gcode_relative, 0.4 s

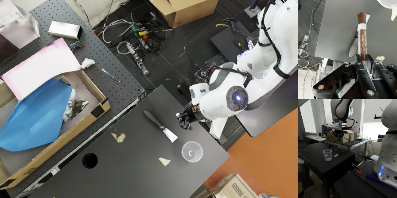R 481 27 220, 22 -21 -95, 88 47 10, 16. Camera 702 112 1131, -16 -23 -96, -83 55 0

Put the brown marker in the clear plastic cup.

G91 G1 X14.1 Y39.8 Z7.3 A-9.1 B-3.3 C4.0 S0.2
